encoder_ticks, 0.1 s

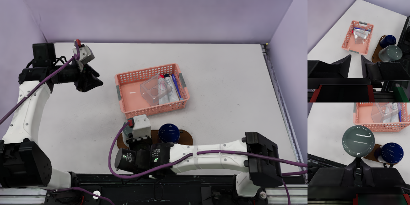R joints 83 96 72 -37 48 59, 145 64 148, 77 25 -58, 25 -96 -8, 13. L joints 5 82 77 -42 56 42, 351 204 264, 44 -80 -42, -88 -48 0, 33. Camera -167 0 952, 52 1 -86, 0 -100 -1
2995,3140,2866,1624,2592,2715,13,2099,2985,2924,1566,2689,2531,33

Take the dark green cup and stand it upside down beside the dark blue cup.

2999,3176,2816,1646,2663,2743,0,2099,2985,2924,1566,2689,2531,34
